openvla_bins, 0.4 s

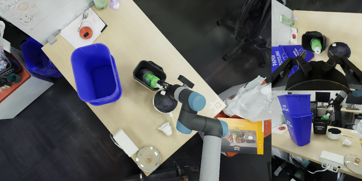R 159 -26 1159, -39 -27 88, 76 45 47, 85. Camera 1457, 0 -10 -100

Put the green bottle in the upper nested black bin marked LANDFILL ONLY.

128 128 128 128 128 128 254
